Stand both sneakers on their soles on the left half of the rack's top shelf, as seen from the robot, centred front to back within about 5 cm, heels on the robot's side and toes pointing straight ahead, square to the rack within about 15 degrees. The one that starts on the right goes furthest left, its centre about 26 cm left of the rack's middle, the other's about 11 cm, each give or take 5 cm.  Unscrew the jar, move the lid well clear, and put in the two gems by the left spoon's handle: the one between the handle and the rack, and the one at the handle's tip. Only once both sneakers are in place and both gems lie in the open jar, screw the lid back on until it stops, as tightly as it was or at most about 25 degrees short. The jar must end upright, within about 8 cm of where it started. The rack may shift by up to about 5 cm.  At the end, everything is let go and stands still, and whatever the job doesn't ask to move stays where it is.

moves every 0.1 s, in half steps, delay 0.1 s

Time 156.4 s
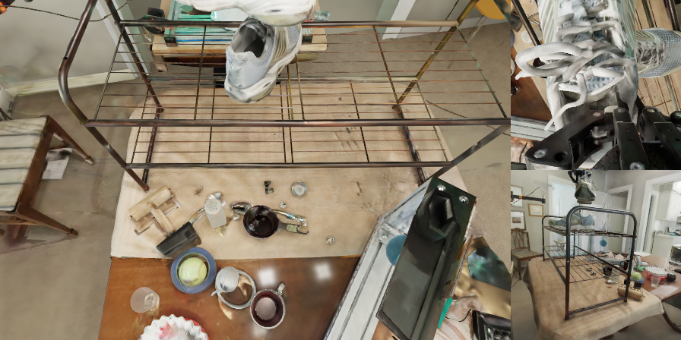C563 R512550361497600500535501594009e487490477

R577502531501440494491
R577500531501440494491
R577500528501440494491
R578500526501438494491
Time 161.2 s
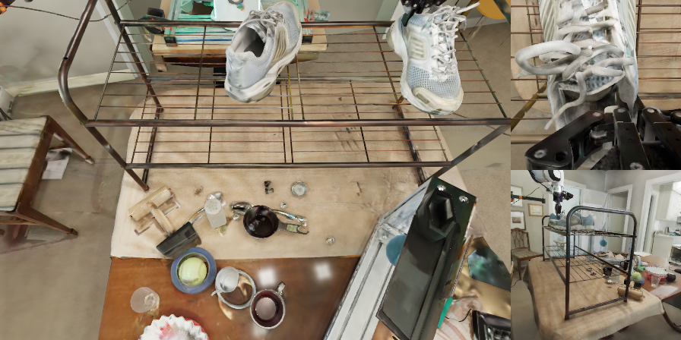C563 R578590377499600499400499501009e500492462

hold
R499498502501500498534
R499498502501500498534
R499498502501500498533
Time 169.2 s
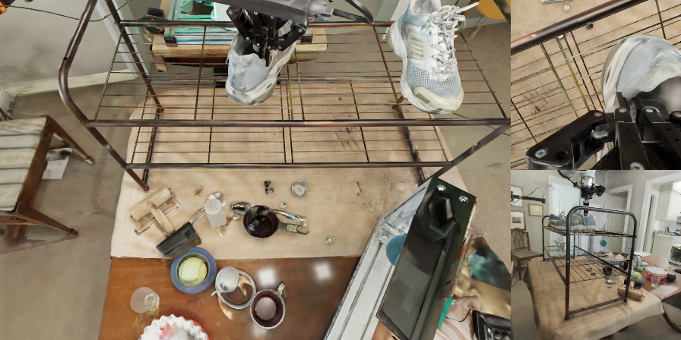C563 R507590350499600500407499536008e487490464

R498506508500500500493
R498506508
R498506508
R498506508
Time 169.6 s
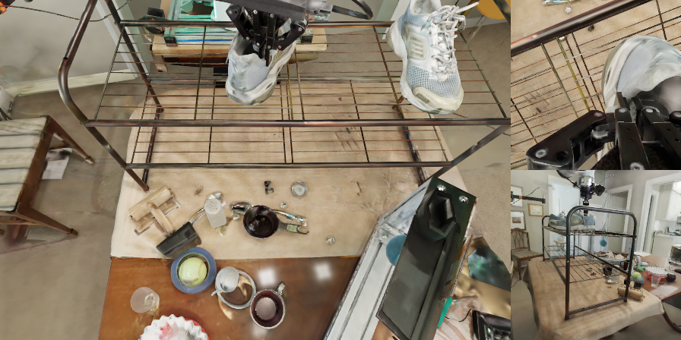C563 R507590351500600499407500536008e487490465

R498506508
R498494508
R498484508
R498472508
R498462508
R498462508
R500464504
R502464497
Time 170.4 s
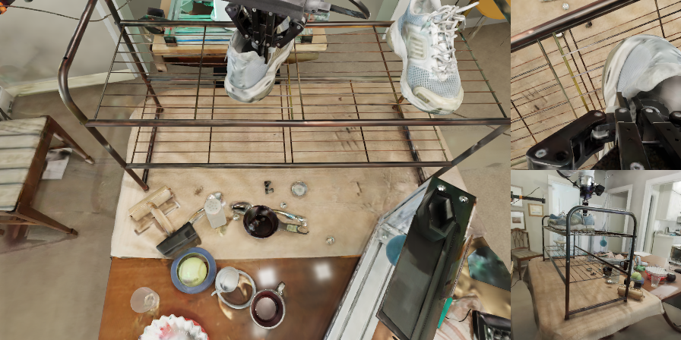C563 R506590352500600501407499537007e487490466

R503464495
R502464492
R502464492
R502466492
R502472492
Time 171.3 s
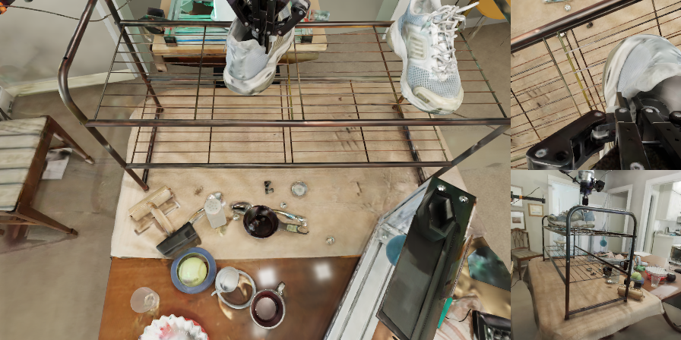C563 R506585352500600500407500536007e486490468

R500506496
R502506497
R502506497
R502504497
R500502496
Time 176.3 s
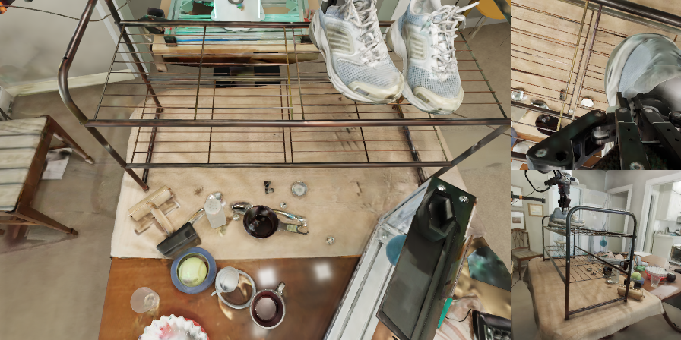C563 R537583376498600501597502523007e492490483

R537518501499532495494
R536516499499528495494
R525510497498520496494
R519510495498516496494
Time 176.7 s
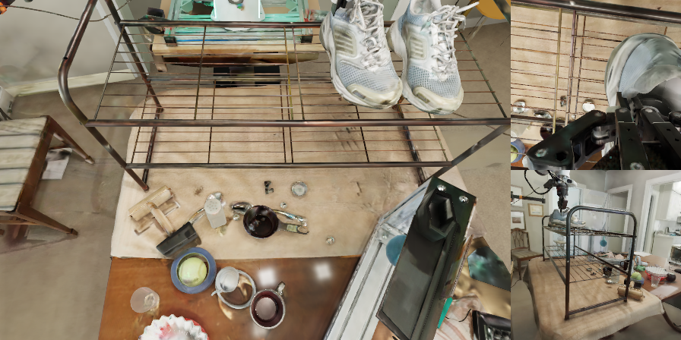C563 R542585378498600501599502511007e493490482

R516512493499514495494
R514516492499514495494
R513518494499514495494
R515520495499514495494
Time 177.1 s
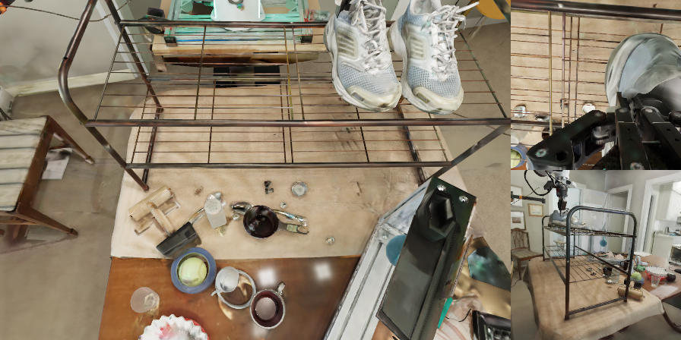C563 R544587378498600501600502506007e493490481

R514518497498512496494
R511514497498510496494
R507510497498506496494
R504510498498506496494
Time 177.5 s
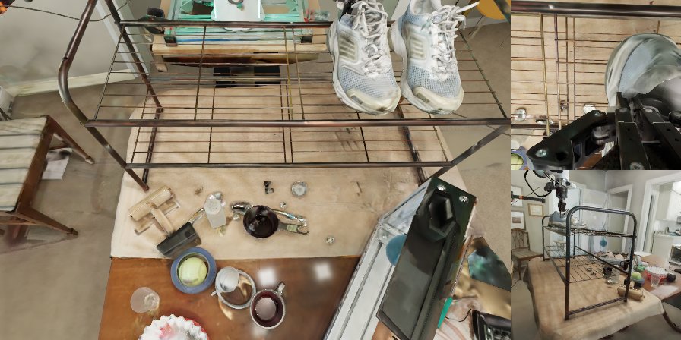C563 R546588378498600501600502503007e494490480

R502510497498504496494
R502510497498504496494
R501508498498504496494
R500508500
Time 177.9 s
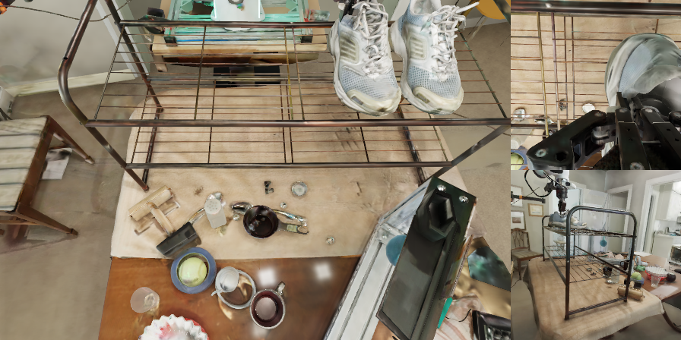C563 R546588377499600500600501501007e494490480

R499508502
R496506502
R496506502
R496506502
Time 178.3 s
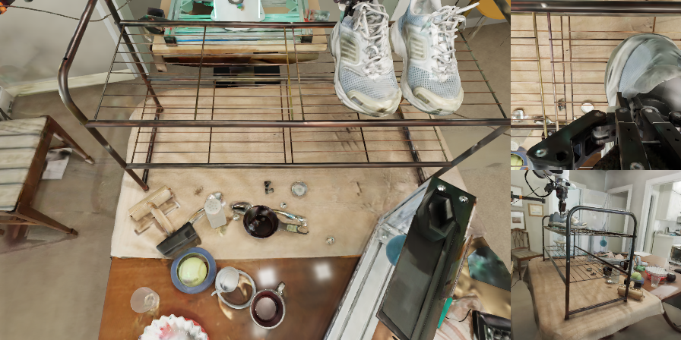C563 R546589377500600500600500500007e494490480

R496504502
R495504501
R495504501
R495502501
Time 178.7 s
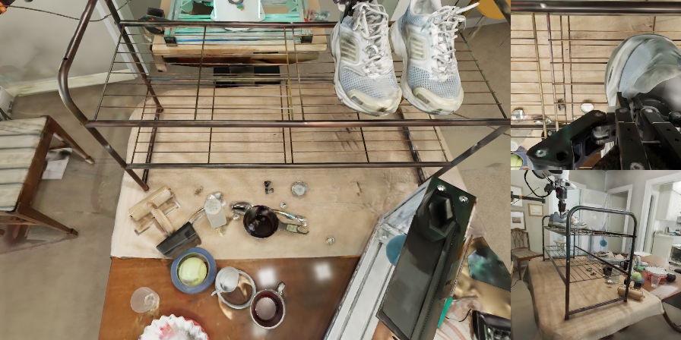C563 R546589377500600499600500500007e494490481

R496502500
R496502500
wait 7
R497500498500500500536
R497498498500500500536
R497498498500500500535
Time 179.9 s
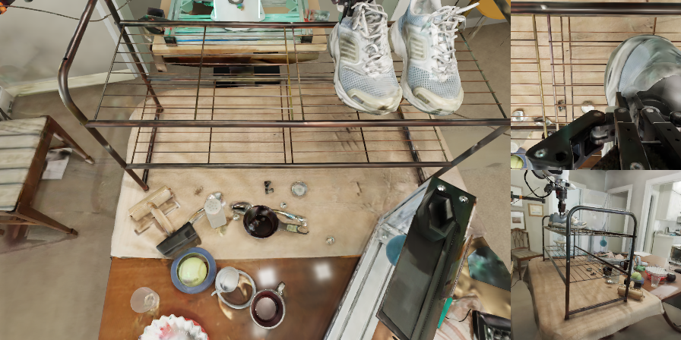C563 R546590377500600500600500500013e494490481

R502494501500498500525
R506492501500498500515
R508492502500498500505
R508492502
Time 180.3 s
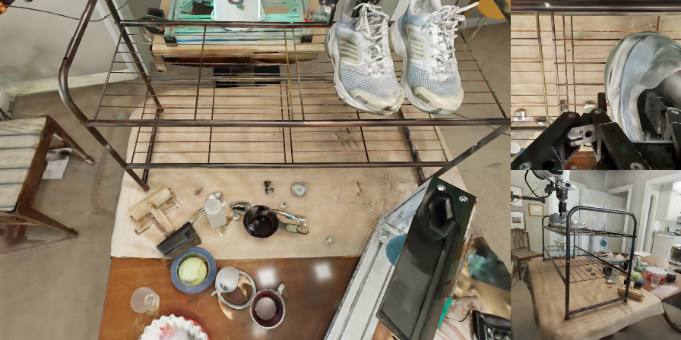C563 R545590377500600500600500500043e494490481

R508492502
R508492502
R504494500
R502496501
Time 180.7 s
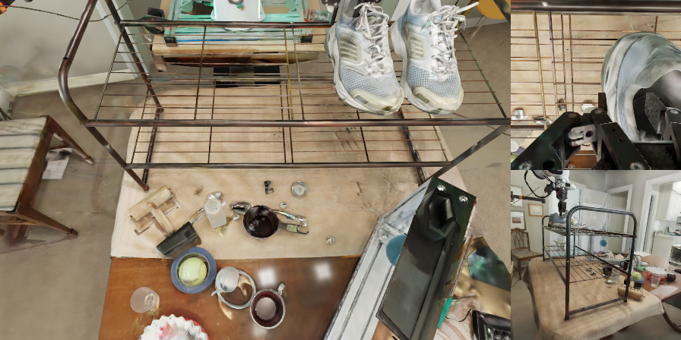C563 R546590377500600499600500501043e494490481

hold
hold
R498474503
R498448503
R489414484
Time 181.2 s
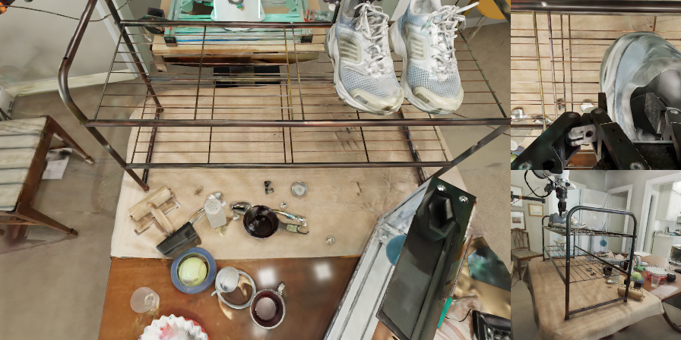C563 R546588377500600500600500501043e494490481

R478390463
R466416437500500500520
R457452417502500501520
R450488406503498502518
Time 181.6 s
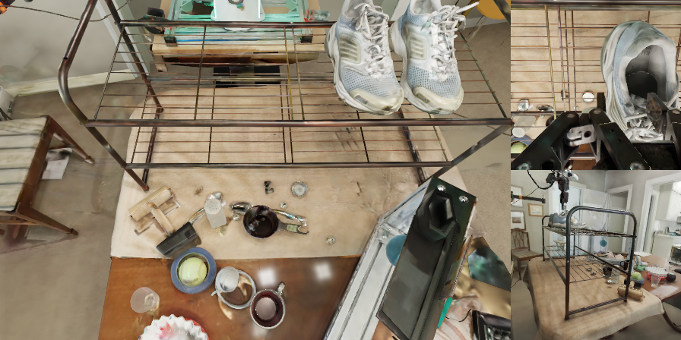C563 R544574373501600499600499500050e493490481

R462512420503498502508
R464520417
R464520413
R462518402
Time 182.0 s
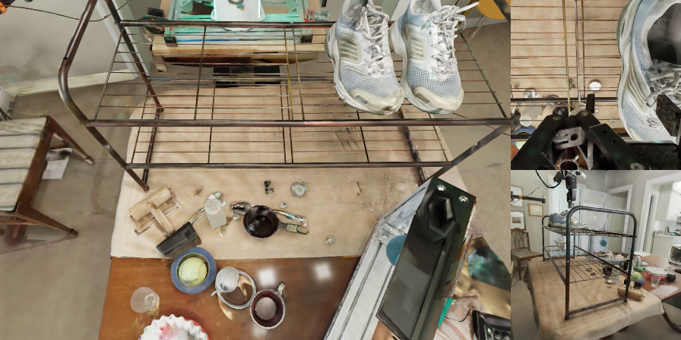C563 R538573363501600499600499499063e493490474

R469514416
R467518412
R467522407
R463524400
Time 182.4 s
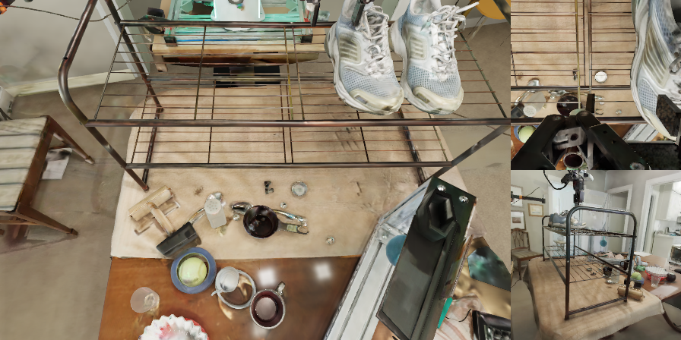C563 R533575352501600500600499499063e493491464

R469522413
R471536414
R473548413
R474558409
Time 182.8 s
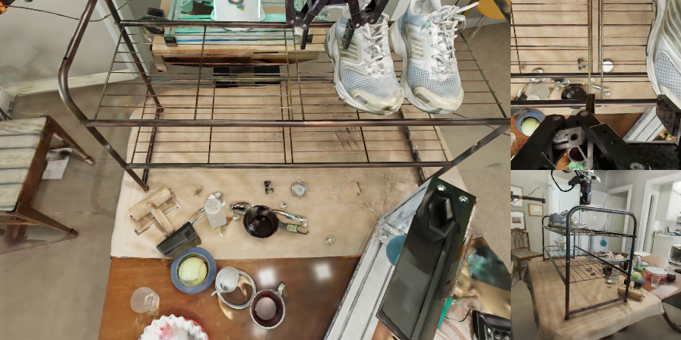C563 R529578342501600500600499499063e492493455

R480550422
R482562426
R485564432
R486566438
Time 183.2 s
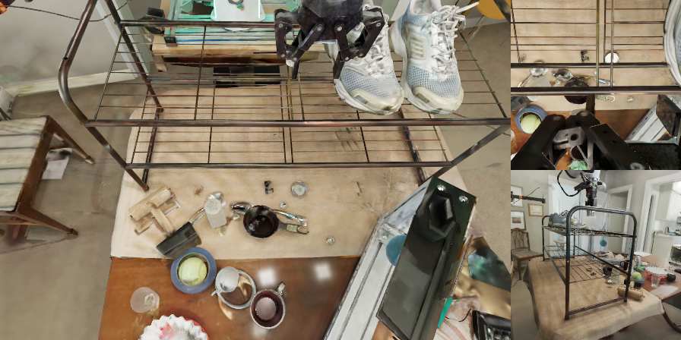C563 R526585333501600501600499499063e492496446

R488562443
R490548452
R491540457
R491534462
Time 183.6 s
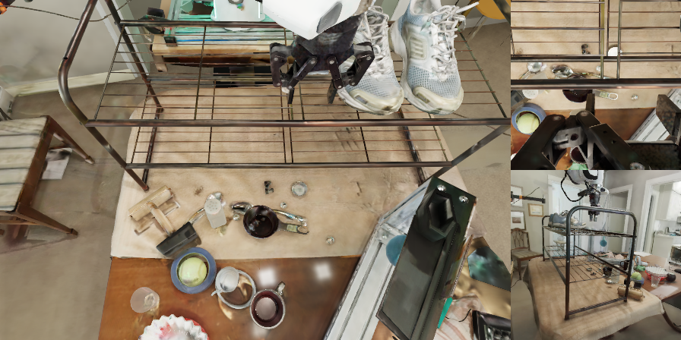C563 R525592328501600501600499499063e492498440

R491532464
R492530467
R491528469
R491528469
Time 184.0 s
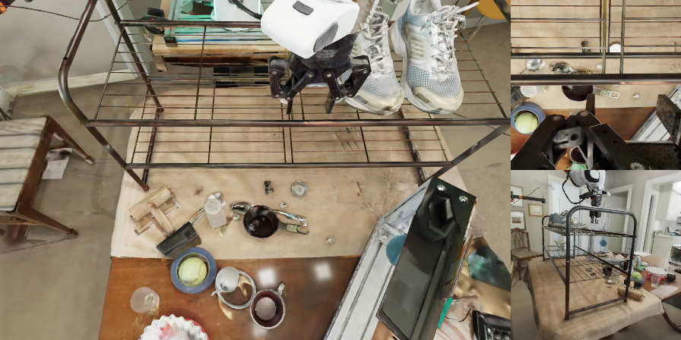C563 R525596326501600501600499499063e492500437

R491528469
R492526471
R492522474
R493518477
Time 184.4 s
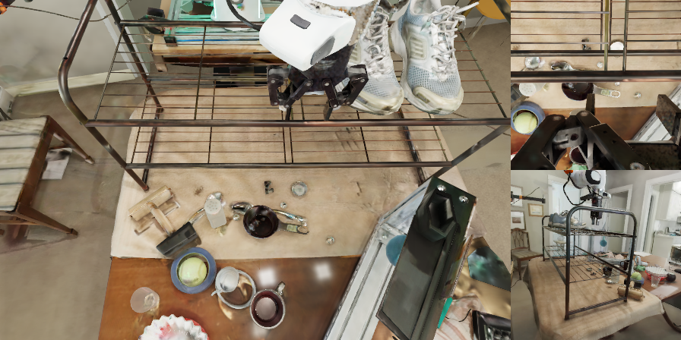C563 R524598324501600501600499499063e492501435

R494514480
R494512480
R493510481
R495510485
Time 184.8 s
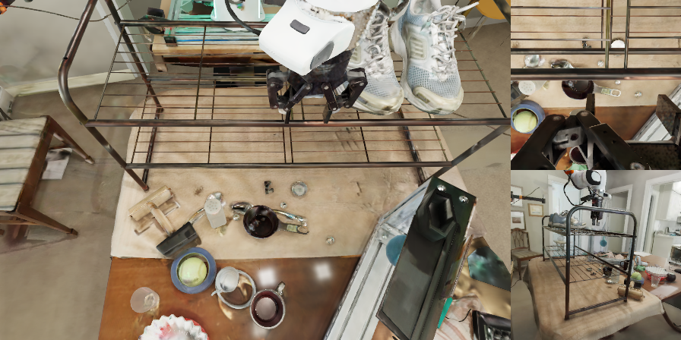C563 R524599323500600501600500500063e492502435

R497508489
R499504495
hold
hold
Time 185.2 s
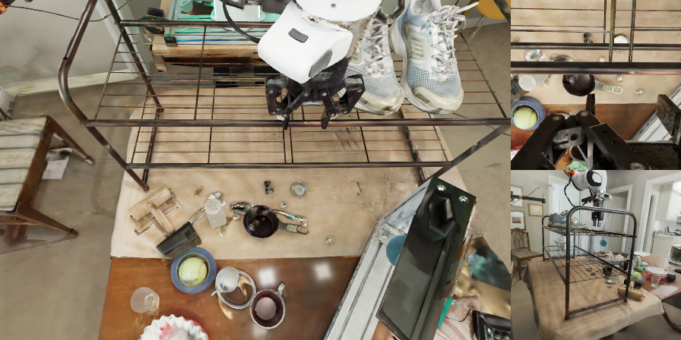C563 R523600321500600500600500500063e492502433

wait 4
R501522503
R499546502
R498572511
R498588518
R497572520
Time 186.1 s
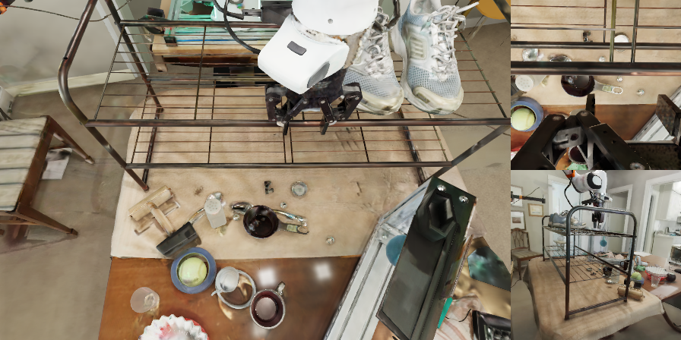C563 R523605321500600500600500501063e491503432

R498544534
R499518548
R499502544
R498494538
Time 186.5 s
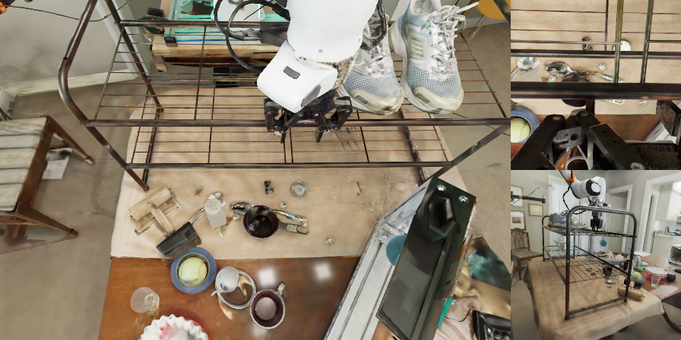C563 R523613323500600500600500501063e491504431

R499492532
R499494532
R499498532
R497500531
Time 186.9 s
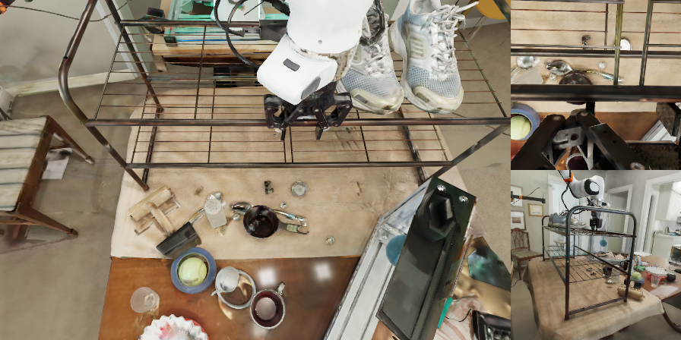C563 R523612324501600498600499501063e491503433

R499502528
R501504533
R502504539
R503506542
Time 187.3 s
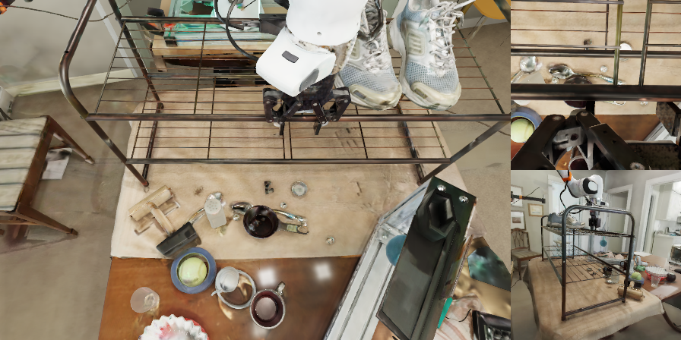C563 R523612327500600498600500501063e491501435

R504506540
R506506536
R507504527
R509504524
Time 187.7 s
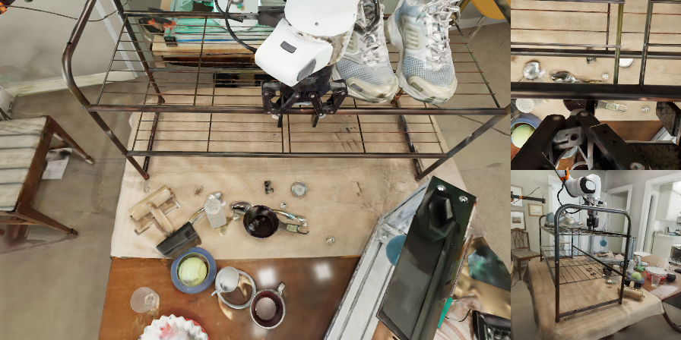C563 R522612331499600499600501500063e491499438

R509506524
R510506525
R510506525
R511506521
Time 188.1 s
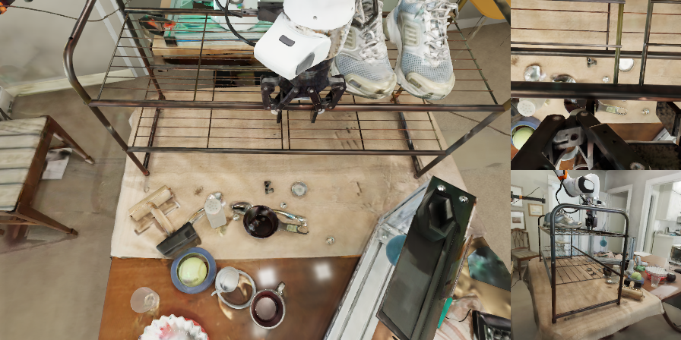C563 R522612334499600499600501500063e491498440

R511506516
R512506512
R512506507
R513506506
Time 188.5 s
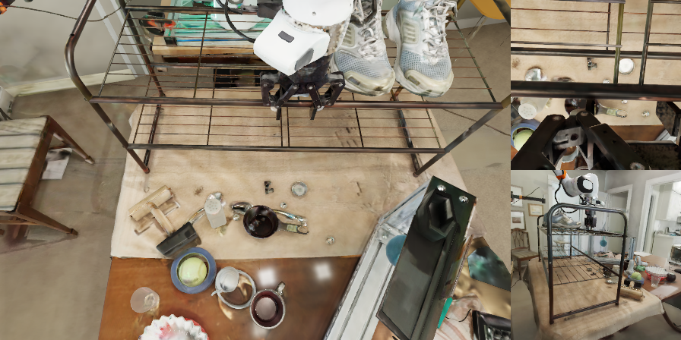C563 R522612335499600499600501500063e491498441

R513506506
R513506506
R513506506
R513506506
R513506506
R513506506
R513506506
R513506506
R508502479
R506500452
R494502426504508498500
R483504398504516498500
R484508396502516497500
R475520403502528497500
